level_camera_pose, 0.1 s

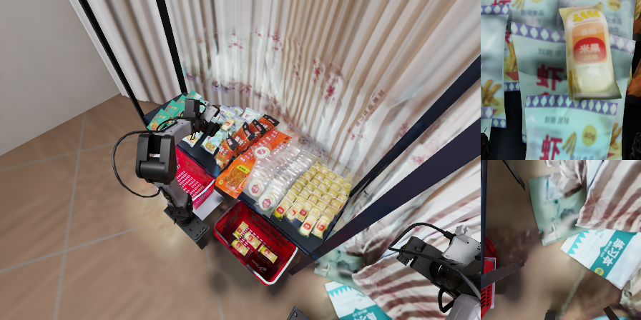R 451 561 89, 29 89 35, 75 1 -66, 94. L -136 709 724, 38 66 65, 80 12 -58, 71. Camera 867, 0 81 59, 100 0 0
R613640272529589535575501434094 L466677431538566565580512442071

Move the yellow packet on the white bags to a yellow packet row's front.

L469680432527580554584508446066
